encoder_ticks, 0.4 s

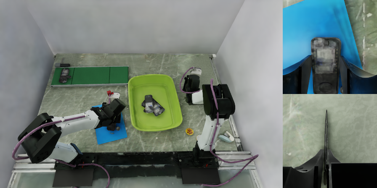R joints 1 113 45 40 12 6, 469 -326 19, 87 -19 -45, -21 -98 0, 5. L joints -47 80 37 -18 -27 -35, 236 137 39, 63 -1 -77, -7 -100 -5, 46. Camera -184 8 942, 53 -3 -85, -2 -100 2
2064,3335,2562,2507,2182,2117,5,1508,2964,2470,1841,1739,1648,46

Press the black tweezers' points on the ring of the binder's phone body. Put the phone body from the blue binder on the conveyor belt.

2064,3273,2594,2381,2167,2093,0,1508,2964,2470,1841,1739,1647,30
